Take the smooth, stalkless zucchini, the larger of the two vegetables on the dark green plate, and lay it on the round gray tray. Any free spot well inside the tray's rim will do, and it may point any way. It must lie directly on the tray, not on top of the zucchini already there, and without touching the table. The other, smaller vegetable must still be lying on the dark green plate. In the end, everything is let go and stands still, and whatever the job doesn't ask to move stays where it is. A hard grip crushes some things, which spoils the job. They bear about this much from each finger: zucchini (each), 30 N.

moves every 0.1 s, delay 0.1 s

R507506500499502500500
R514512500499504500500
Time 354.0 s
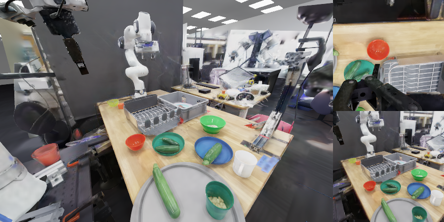C525 R422511359499598519443484581089e336451263

R530525500498508501500
R543535500497511501500
R558547499495515501500
R568554498494517501500
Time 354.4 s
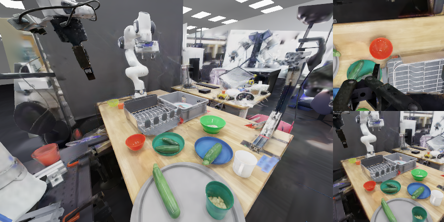C525 R430519360500598518450484585089e341446270

R573559498493519502500
R575560499493519502500
R575560500493519503460
R576558501493519503460
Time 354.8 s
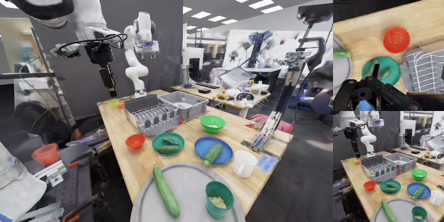C525 R447534360502599514465487593087e352438282

R577558502493519503463
R578559503493519502473
R576562504493519502484
R574565504493519502494
